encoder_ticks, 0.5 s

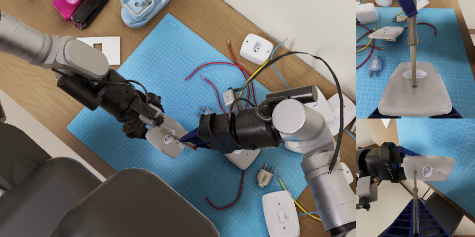R joints -71 -37 70 -77 -126 71 -69, 254 47 166, -49 61 -62, 7 -68 -73, 10. L joints -49 75 -91 -111 -22 -14 27, 244 102 72, 7 -79 -61, -100 -10 0, 37. Camera 152 -17 1127, 14 11 -98, 64 -77 0
1245,1628,2850,1177,613,2858,1263,10,1487,2904,1008,787,1793,1888,2352,37

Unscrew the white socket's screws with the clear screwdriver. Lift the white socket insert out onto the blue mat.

1222,1633,2850,1151,658,2860,1230,0,1487,2904,1008,787,1793,1888,2352,20
